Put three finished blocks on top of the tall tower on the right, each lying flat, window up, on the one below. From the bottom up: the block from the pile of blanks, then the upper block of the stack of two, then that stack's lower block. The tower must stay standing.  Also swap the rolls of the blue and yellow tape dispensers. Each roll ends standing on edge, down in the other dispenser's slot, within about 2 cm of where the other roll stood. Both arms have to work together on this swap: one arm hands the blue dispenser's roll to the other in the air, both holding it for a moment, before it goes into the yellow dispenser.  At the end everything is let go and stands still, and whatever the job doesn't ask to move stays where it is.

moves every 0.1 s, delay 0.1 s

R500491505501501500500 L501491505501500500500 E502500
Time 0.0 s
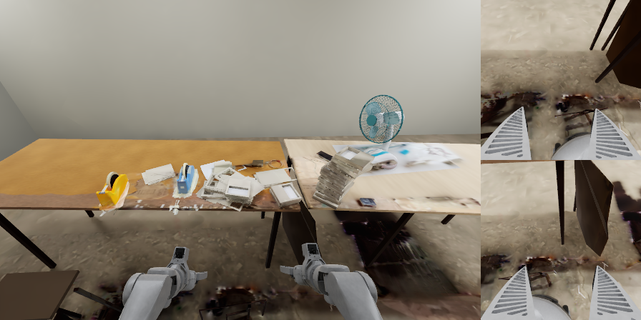C536 R559707348497586550600503501119e551602230 L449711344501588547600500498119e436602229 E500536

R499483509502501500500 L503481510503501500500
R499471515504502499490 L505467518505502500489
R499462520505503499490 L507459522505502499489
R497456524506503499486 L507453526506502499486
R497454527506503499492 L507449530507503499492
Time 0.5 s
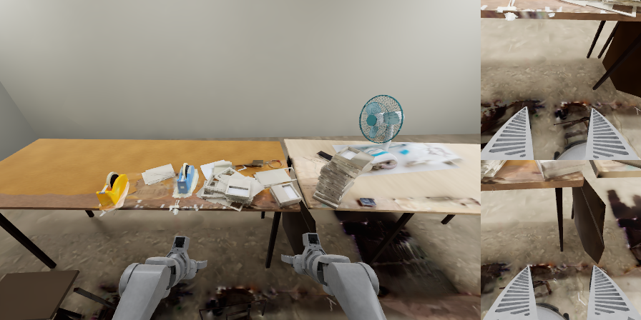C536 R558692356500583556600502497104e548602231 L451695353503585553600499496103e436602230 E500536

R497453532507503499487 L509449535508503499488
R497454535507503499492 L509451537508503500492
R497456538507503499488 L510453541508503499488
R497457540507504499493 L509455543508503499492
R497459543507504499488 L509457547508503499489
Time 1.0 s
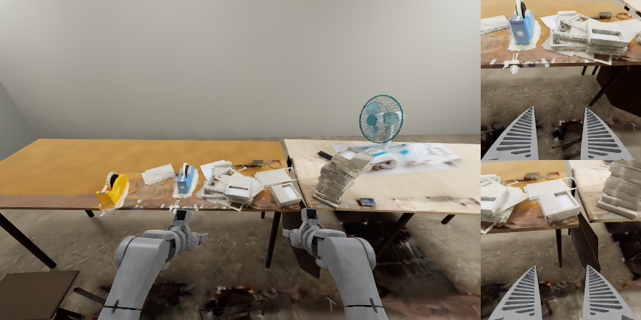C536 R557673371504577564600501493085e543601237 L454674369506578563600499491084e434603237 E500536

R496461544507503499492 L509460548507503499493
R496465546507503499488e496497530 L509463551507502499489
R496468548507503499493e498496532 L509466552507502499493
R495470551507503499490 L510469555507503499490
R495472552507503499494 L510471557508503499494
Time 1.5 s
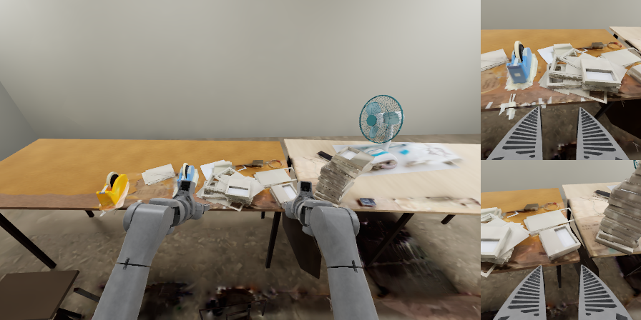C536 R556655395510568573599500486063e540599253 L458656395510569572599500487063e434601255 E500536

R494476548506502499492 L508474554507502499491
R497479544505502499495 L507478549506502499495
R498484533504502499495e505494524 L507483538505502499500
R500488523503502499500e508497516 L505487527503502500500
R502494512 L504493513
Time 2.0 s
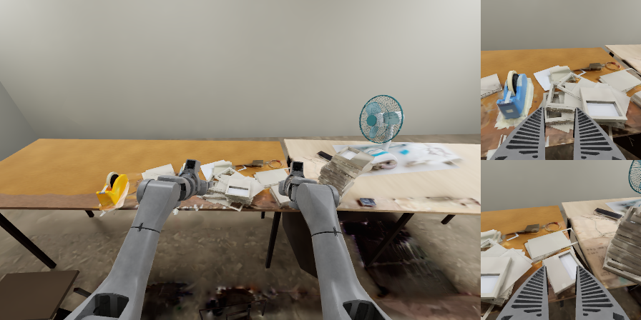C536 R554646413513562577599500483053e538595265 L460647416512563577599500484054e433597269 E500536

R502497505 L502496505
L502499501
L503499501
L503499501
L503500501
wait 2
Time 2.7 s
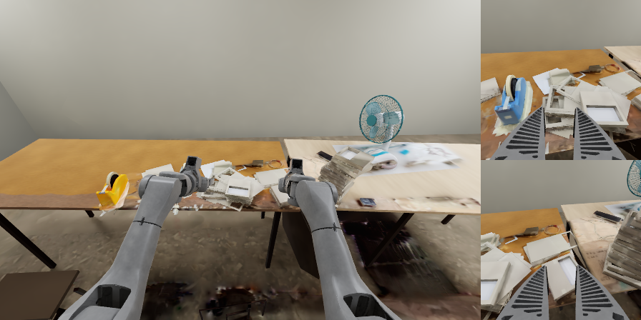C536 R554646415514562578598500483053e539595267 L461646417512562577599500484054e433596271 E500536

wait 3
B502505503
B503510505
B505514506
B506518507
B507520507
B508521507
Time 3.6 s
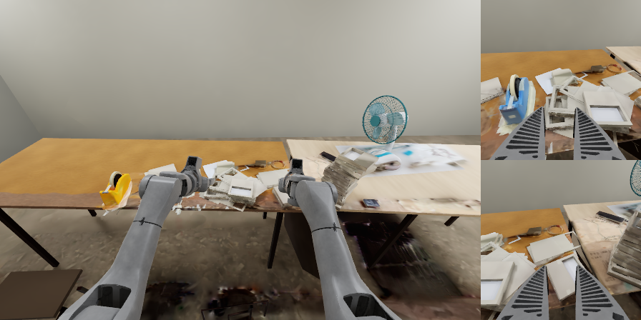C536 R555651413514562578598500482053e540600265 L462652416513562577599500483054e434601270 E500536

B508521508
B508521508
B508521508
B508521507
B509521507
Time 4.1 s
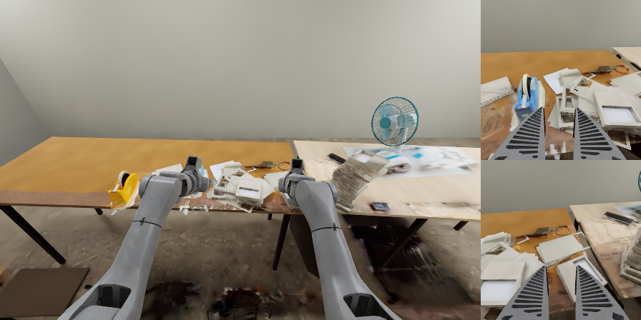C536 R553651417514562578599500483053e538600269 L460651419513562577599500484054e432601273 E500536

B509521507
B509521507
B508521508
B508521508
B508521508
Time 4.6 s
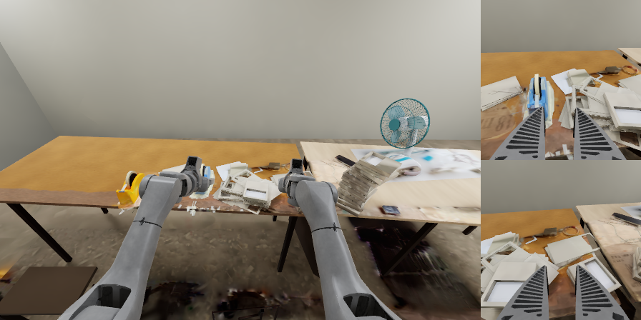C536 R552648416513562578599500483053e538597268 L459648418512562577599500484054e432598272 E500536

B508521508
B508521507
B509521507
B509521507
B509521507
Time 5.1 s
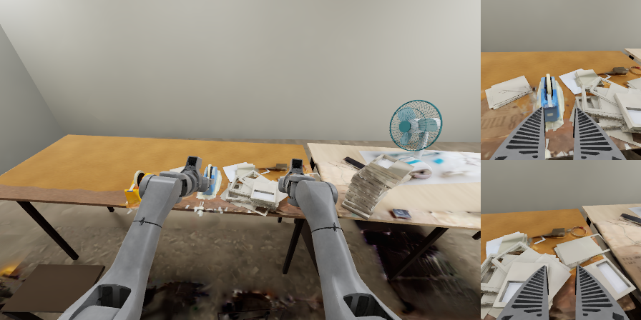C535 R556646415514562578598500482053e541595267 L463646418513562577599500483054e435596272 E500536

B508521508
B508521508
B508521508
B508521508
B509521507
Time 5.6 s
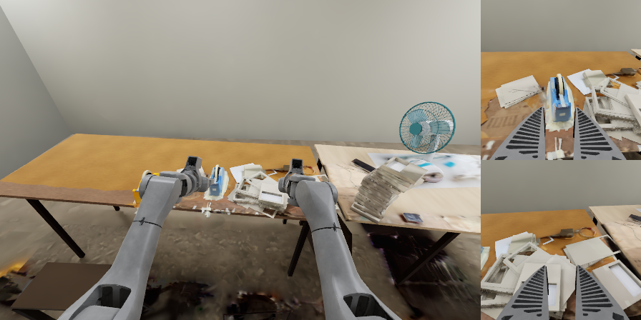C535 R551647416514562578598500483053e537596268 L458648418513562577599500484054e430597272 E500536

B509521507
B509520507
B509520508
B508521508
B508521508
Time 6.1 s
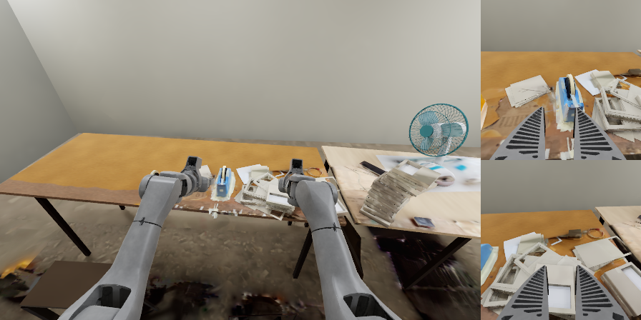C536 R557650414513562578599500483053e543599266 L464650416512562577599500484054e437600270 E500536

B508521507
B508521507
B509521507
B509521508
B509521508
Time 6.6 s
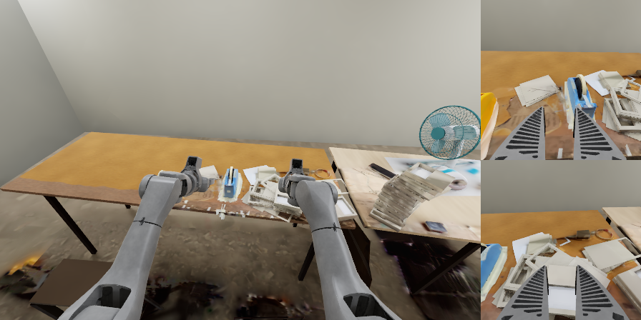C536 R555651413514562578598500482053e540600266 L462651416513562577599500483054e433601270 E500536

B508521508
B508521507
B508521507
B508521507
B509520508
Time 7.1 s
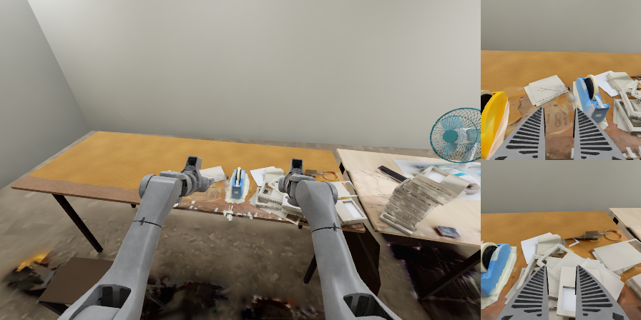C535 R553648416514562578598500482053e538597268 L460648419513562577599500483054e432598273 E500536

B509520508
B509520508
B509521508
B508521507
B508521507
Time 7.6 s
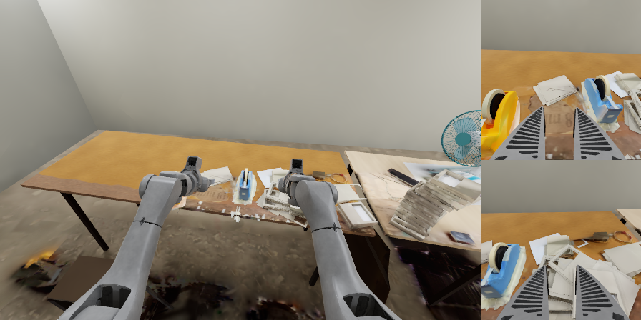C535 R557647415513562578599500483053e543596267 L465648417512562577599500484054e437597271 E500536

B508521507
B509521507
B509521508
B509521508
B509521508
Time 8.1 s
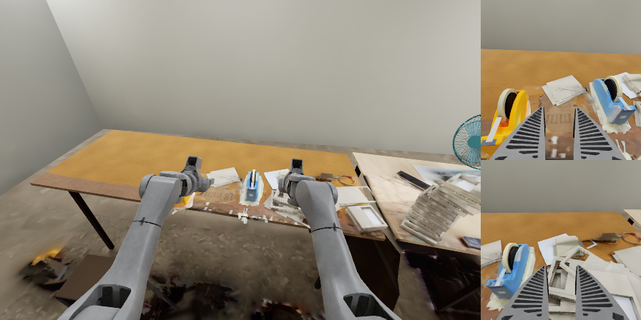C535 R554648414513562578599500483053e540597266 L461648416512562577599500484054e434598270 E500536

B508520507
B508520507
B508520507
B509521508
B509521508
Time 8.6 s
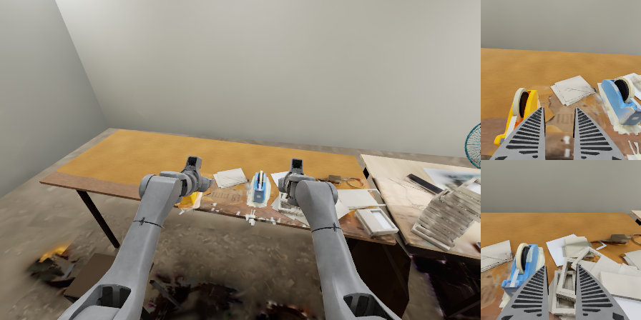C536 R556649416514562577598500482053e540598268 L463649419513562577599500483054e433599273 E500536

B509521508
B509521508
B509521507
B508521507
B508520507
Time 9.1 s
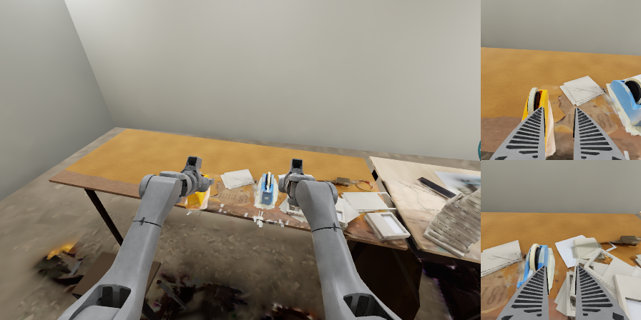C536 R555649412515562577598500481053e539599265 L462650416514562577598500482054e432600270 E500536

B508520508
B509520508
B509520508
B509521507
B509521507
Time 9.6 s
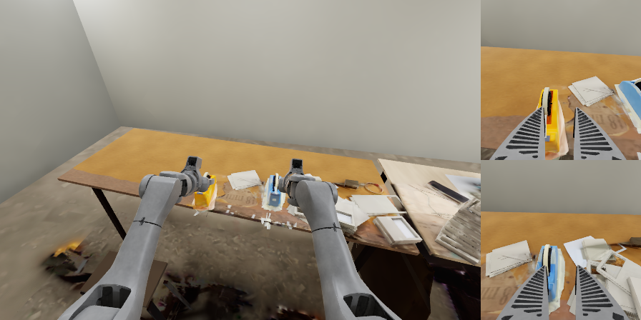C536 R553649414515562577598500481053e536598266 L460649418514562577598500482054e430599272 E500536

B509521507
B507516505
B505511503
B504507502
hold
